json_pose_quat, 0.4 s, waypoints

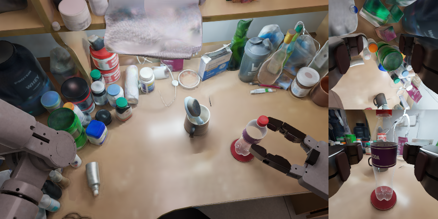R 358 -312 179, 69 72 -6, 72 -69 -4, 100. L 441 435 250, 28 -1 -96, 96 -2 28, 92. Camera 71 50 991, 46 -7 -88, -15 -99 0
{"right": {"position": [0.358, -0.312, 0.179], "rotation": [0.280, -0.676, -0.274, -0.625], "gripper": 0.100}, "left": {"position": [0.441, 0.435, 0.250], "rotation": [0.101, 0.708, 0.692, 0.099], "gripper": 0.092}}

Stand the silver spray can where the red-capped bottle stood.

{"right": {"position": [0.352, -0.318, 0.180], "rotation": [0.277, -0.676, -0.276, -0.624], "gripper": 0.101}, "left": {"position": [0.440, 0.434, 0.250], "rotation": [0.100, 0.708, 0.692, 0.099], "gripper": 0.082}}
